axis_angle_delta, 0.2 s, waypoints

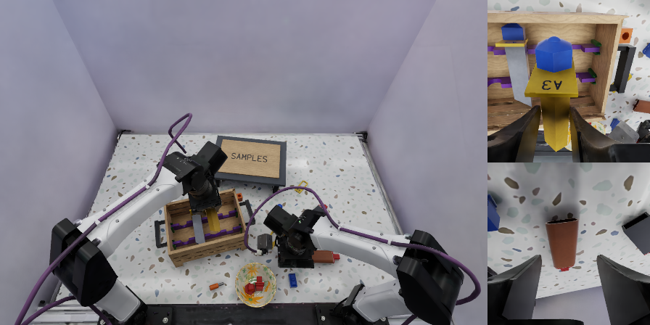R 180 -189 60, 17 -10 -98, 98 -2 18, 63. L 267 101 179, 32 -6 -95, 24 -96 14, 30. Camera -110 21 871, 62 -2 -78, -2 -100 2

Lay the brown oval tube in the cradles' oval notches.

right position: 0.0 -0.1 -0.2; rotation: -0.58 0.62 -0.53 0.8; gripper: 6.2
left position: 0.2 -0.1 -0.2; rotation: 0.38 -0.93 -0.01 0.3; gripper: 0.0
